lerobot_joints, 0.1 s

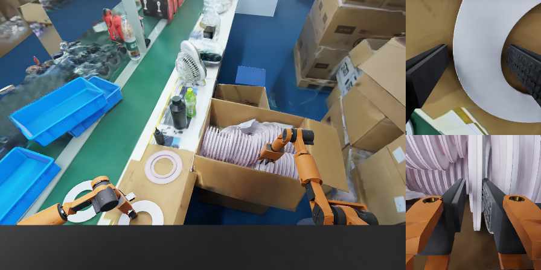R joints 129 -88 -83 -42 -2 72 7, 545 -323 14, 17 -1 -99, -23 -97 -3, 17. L joints -87 -66 144 -105 -12 84 -11, 296 322 14, 0 0 -100, -69 -72 0, 60. Torso joints 148. Base. Camera 59 0 924, 59 0 -81, 0 -100 0
{"right_j1.pos": 129.4, "right_j2.pos": -88.3, "right_j3.pos": -83.1, "right_j4.pos": -42.5, "right_j5.pos": -2.4, "right_j6.pos": 72.0, "right_j7.pos": 7.4, "right_grip.pos": 23, "left_j1.pos": -87.5, "left_j2.pos": -66.0, "left_j3.pos": 143.7, "left_j4.pos": -104.7, "left_j5.pos": -12.0, "left_j6.pos": 83.6, "left_j7.pos": -11.3, "left_grip.pos": 83, "t1.pos": 147.7, "forward.pos": 0.0, "left.pos": 0.0, "turn_left.pos": 0.0}

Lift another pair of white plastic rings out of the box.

{"right_j1.pos": 129.4, "right_j2.pos": -88.3, "right_j3.pos": -83.1, "right_j4.pos": -42.5, "right_j5.pos": -2.4, "right_j6.pos": 72.0, "right_j7.pos": 7.4, "right_grip.pos": 24, "left_j1.pos": -87.5, "left_j2.pos": -66.0, "left_j3.pos": 143.7, "left_j4.pos": -104.7, "left_j5.pos": -12.0, "left_j6.pos": 83.6, "left_j7.pos": -11.3, "left_grip.pos": 85, "t1.pos": 147.7, "forward.pos": 0.0, "left.pos": 0.0, "turn_left.pos": 0.0}
